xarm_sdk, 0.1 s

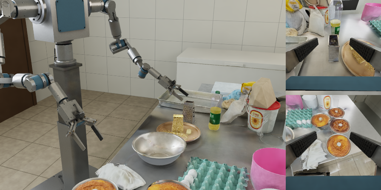R 628 -412 265, 74 -2 -67, -1 -100 1, 93. L 578 512 177, 85 11 -52, 13 -99 0, 91. Base. Camera 1387 -1138 862, -54 77 -34, 82 58 0
right.set_servo_cartesian([628.2, -412.4, 265.1, 178.9, -48.0, 0.1])
right.set_gripper_position(844)
left.set_servo_cartesian([577.7, 511.6, 177.3, -179.7, -58.7, 6.9])
left.set_gripper_position(831)
base.move(0.0, 0.0, 0.0)

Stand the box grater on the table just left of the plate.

right.set_servo_cartesian([628.3, -412.3, 265.1, 178.9, -47.9, 0.2])
left.set_servo_cartesian([570.3, 510.7, 186.7, -179.7, -58.6, 6.9])
left.set_gripper_position(850)
